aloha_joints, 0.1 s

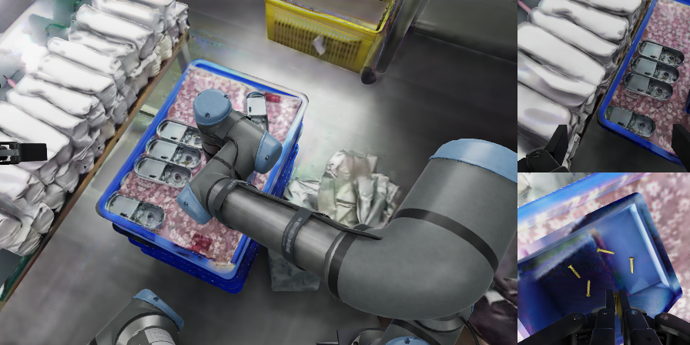R joints -41 -111 -102 -57 90 186, 482 45 95, -1 0 -100, -67 75 1, 5. L joints -45 -54 -110 -85 70 41, 374 367 438, 48 1 -87, 0 -100 -1, 88. Camera 66 -24 979, 42 -3 -91, -5 -100 1
[-0.784, -0.935, -1.918, -1.480, 1.227, 0.713, 1.00, -0.722, -1.943, -1.785, -0.994, 1.575, 3.249, 0.06]

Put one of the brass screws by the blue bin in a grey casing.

[-0.784, -0.935, -1.918, -1.480, 1.227, 0.713, 1.00, -0.731, -2.036, -1.634, -1.046, 1.576, 3.240, 0.00]
